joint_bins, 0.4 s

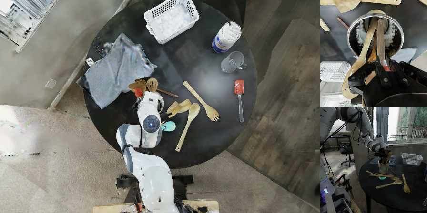R joints -14 38 16 -113 5 173 -33, 703 28 177, 38 15 -91, -44 90 -3, 25. Camera 578 -54 1390, 7 -1 -100, -5 -100 0

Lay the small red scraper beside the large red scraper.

125 101 131 133 131 96 131 0
